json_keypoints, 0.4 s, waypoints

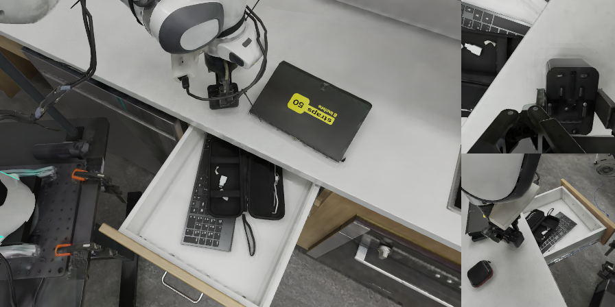R 562 217 61, -2 3 -100, -8 100 3, 50. Camera 557 -244 658, 2 44 -90, 100 -6 -1
{"arm": {"points": [563.7, 213.1, 180.9, 564.5, 181.9, 59.9, 558.9, 251.8, 62.2]}}

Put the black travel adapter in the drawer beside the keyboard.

{"arm": {"points": [458.9, 66.1, 169.5, 454.4, 51.2, 49.5, 463.0, 80.3, 49.5]}}
